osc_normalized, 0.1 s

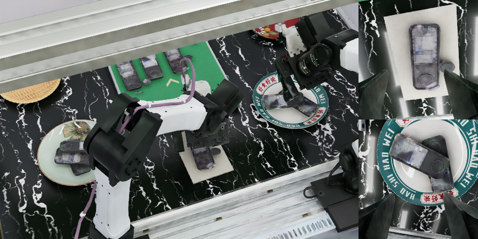R 250 -261 111, 47 10 -88, 21 -98 0, 64. L 214 23 58, 54 -5 -84, -11 -99 -2, 78. Camera -522 323 1198, 57 -20 -80, -33 -94 0

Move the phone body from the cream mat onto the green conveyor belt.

[-0.003, -0.001, -0.004, 0.005, -0.001, -0.007, -0.48, 0.002, 0.002, -0.003, 0.002, -0.005, 0.000, -0.79]
